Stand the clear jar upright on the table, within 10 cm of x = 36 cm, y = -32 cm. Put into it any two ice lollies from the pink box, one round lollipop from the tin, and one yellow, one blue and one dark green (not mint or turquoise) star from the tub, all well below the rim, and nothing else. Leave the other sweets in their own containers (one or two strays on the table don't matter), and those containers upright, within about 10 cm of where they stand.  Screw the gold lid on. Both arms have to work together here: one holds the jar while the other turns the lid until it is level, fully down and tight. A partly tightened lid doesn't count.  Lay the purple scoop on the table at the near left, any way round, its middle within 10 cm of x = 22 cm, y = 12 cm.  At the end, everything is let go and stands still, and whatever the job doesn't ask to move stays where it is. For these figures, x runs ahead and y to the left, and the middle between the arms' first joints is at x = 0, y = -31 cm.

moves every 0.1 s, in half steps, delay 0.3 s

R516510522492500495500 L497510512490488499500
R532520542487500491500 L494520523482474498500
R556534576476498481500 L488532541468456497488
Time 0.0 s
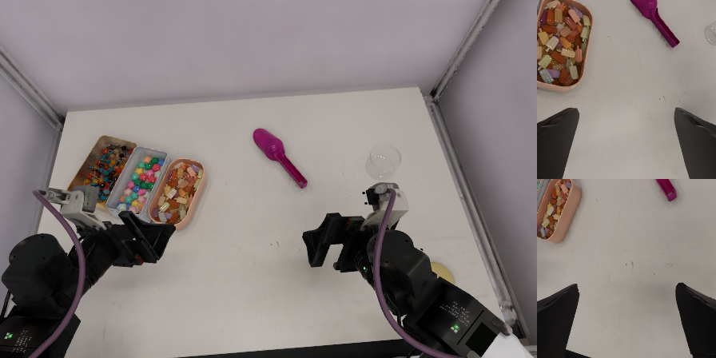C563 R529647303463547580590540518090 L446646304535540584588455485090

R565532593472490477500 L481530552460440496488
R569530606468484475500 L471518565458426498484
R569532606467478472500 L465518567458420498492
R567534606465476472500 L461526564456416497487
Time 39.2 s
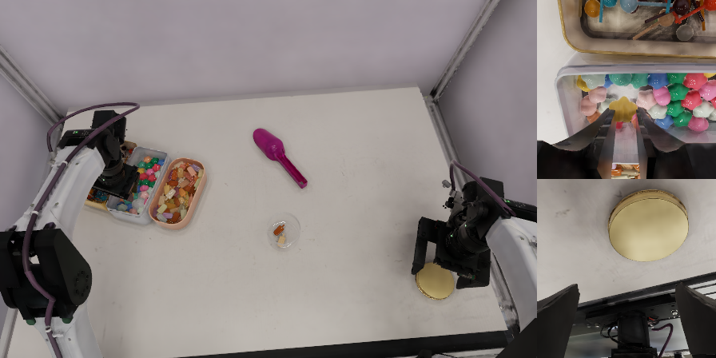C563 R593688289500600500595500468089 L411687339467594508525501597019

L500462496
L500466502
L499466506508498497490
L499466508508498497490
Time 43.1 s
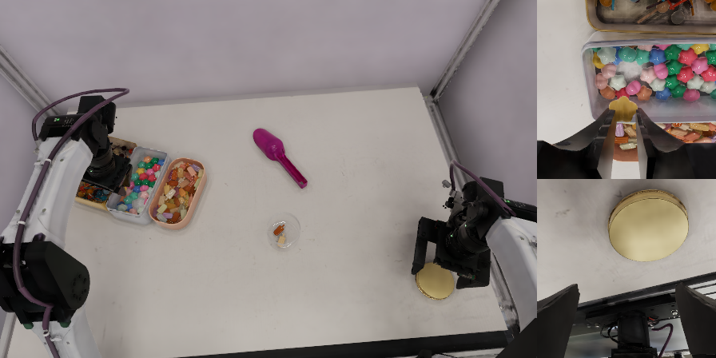C563 R593688289500600500595500468089 L415676335468595508533503595019

L659496482504598498490
L657500480504600498490
L655502480502600498490
L657500476502600498490
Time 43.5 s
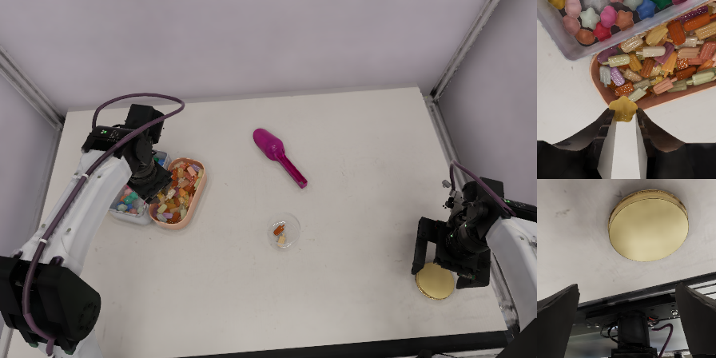C563 R593688289500600500595500468089 L439674331475595521568502574019

L659498476504602498490
L663496477504602498490
L667496481504602496490
L668498489504602496490
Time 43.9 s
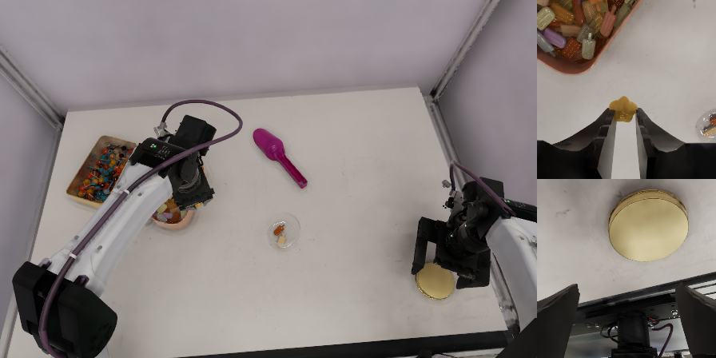C563 R593688289500600500595500468089 L463674326488595529594502534019

L668514487500602498490
L667526479498602502490
L635560476496588504490
L605588475496572504490
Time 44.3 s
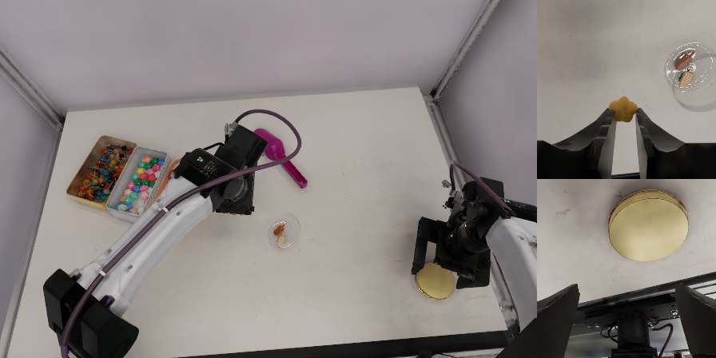C563 R593688289500600500595500468089 L491670321507594534598500480019

L558610484494546503490
L532622501498526502490
L519618508498514500490
L519604510500510498490
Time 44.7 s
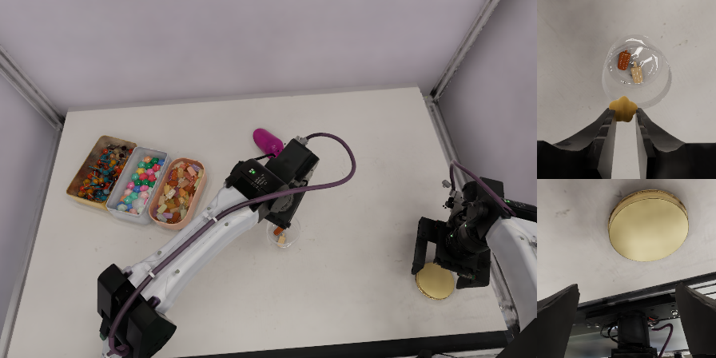C563 R593688289500600500595500468089 L509676316517594528583501445019

L525572515503508494490
L523550512503506494490
L521538510501506494514
L516536504498504498510
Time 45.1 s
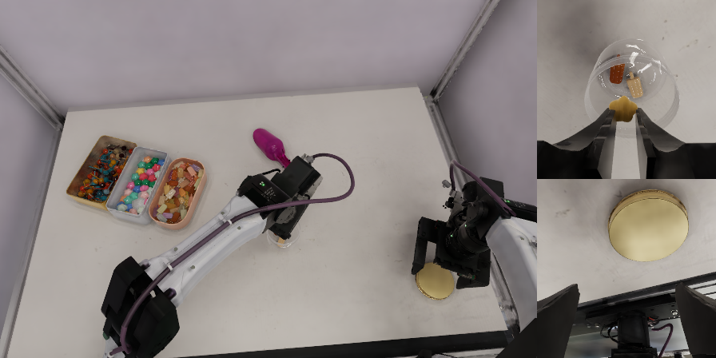C563 R593688289500600500595500468089 L509687316516595526581502442019

L512538501496504500509
L510538499
L508534499
L506524499
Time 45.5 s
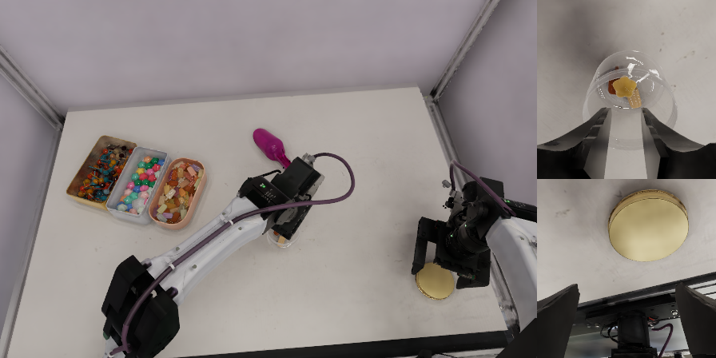C563 R593688289500600500595500468089 L510688317519594528581502442029

L504508498
hold
hold
hold
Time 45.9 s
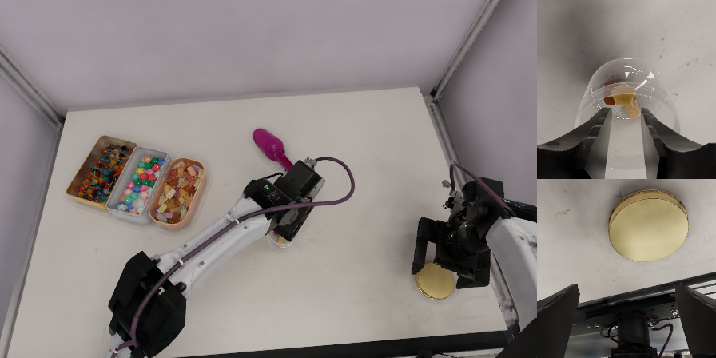C563 R593688289500600500595500468089 L511693317518595526580501441029

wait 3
L498464498
L498428498
L475388507504484500500
L456356520508470499500
L407390527512442501500
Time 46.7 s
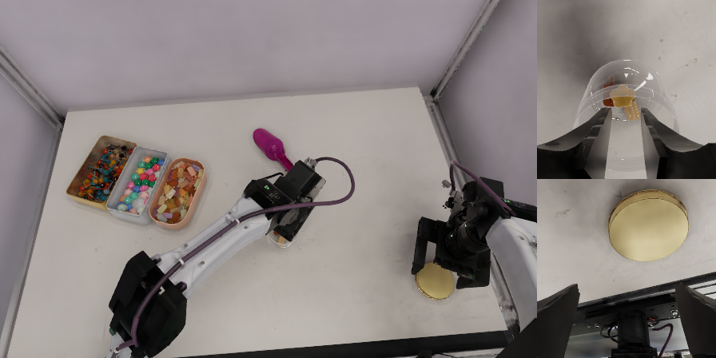C563 R593688289500600500595500468089 L511692317518595525580501440029

L364416536514416501500
L334436547520398502500
L331450557524390500500
L341460564528388501500
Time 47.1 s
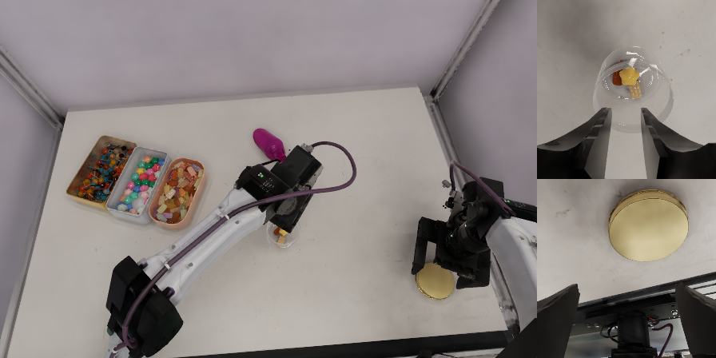C563 R593688289500600500595500468089 L507681319516595528586501449029

L349466563530388501500
L349466563532388501500
L345462560534388502500
L341458558534388504500
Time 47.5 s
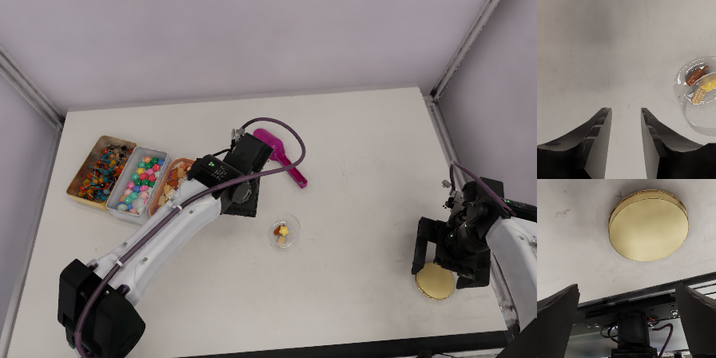C563 R593688289500600500595500468089 L479678326493593536600506502029

L339456556534388504500
L338458550532388505500
L336460547529388507500
L338464550527386509500
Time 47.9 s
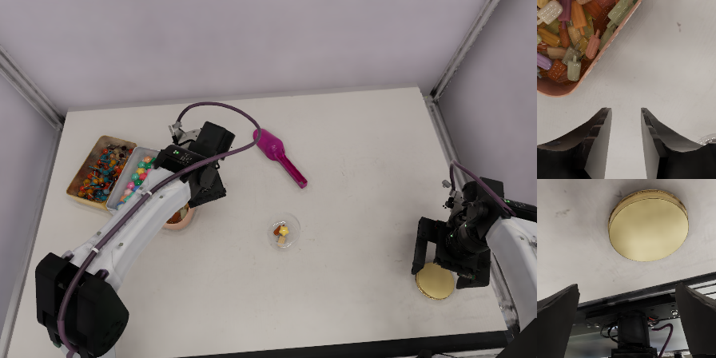C563 R593688289500600500595500468089 L460678333476590537589505545029

L336478545523386510500
L338508533513392511495
L341528522507398513495
L375556505497426514492
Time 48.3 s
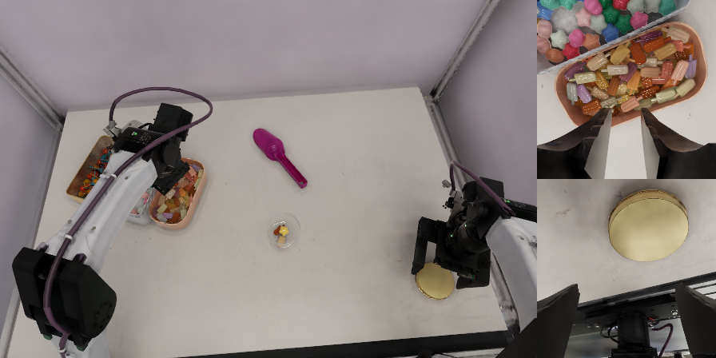C563 R593688289500600500595500468089 L435674343457585529549495587029

L410576491489450513495
L448572481485474510494
L465556484487486511500
L473530487491490511500
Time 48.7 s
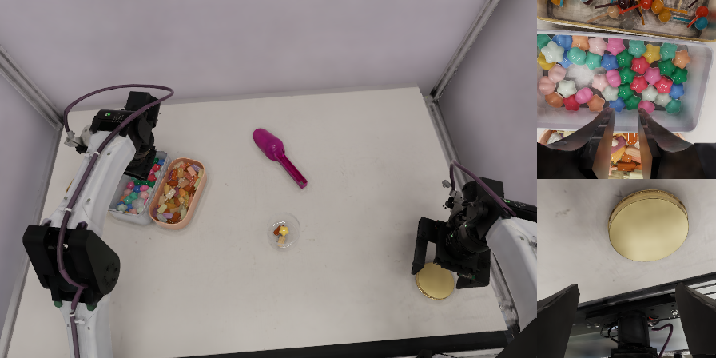C563 R593688289500600500595500468089 L417681349448584513514494599022

L473514487495492510500
L473504487495492510500
L473500489497492510500
L473496489497492510500
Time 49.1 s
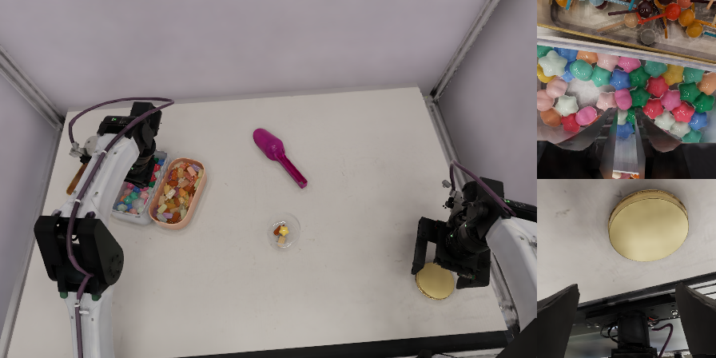C563 R593688289500600500595500468089 L415691347447585505509500600018

L475496491499492510500
L475496493499494510500
L481496492497496508500
L489498493497498506500
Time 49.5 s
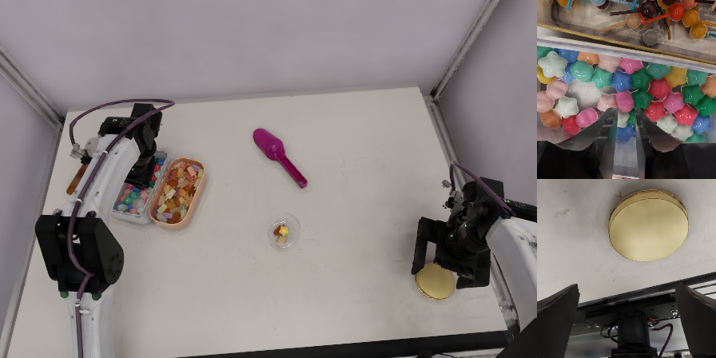C563 R593688289500600500595500468089 L414691347447584504508500600018

L497500494
L501502494
L502502496
L504502496
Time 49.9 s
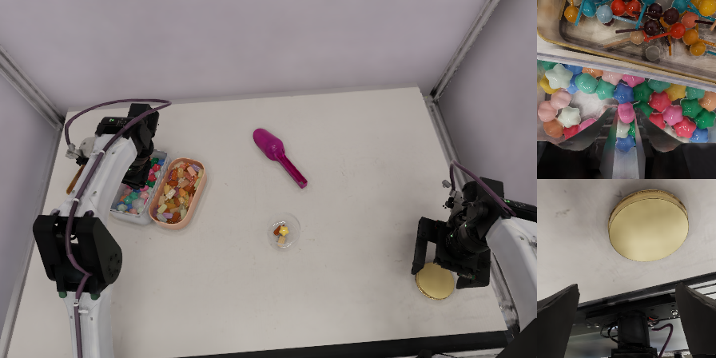C563 R593688289500600500595500468089 L412690347443582503505499600018

L504502496
L504502498
L504502498
L504502498
L504502498
L504502500
L504500502
L504498504
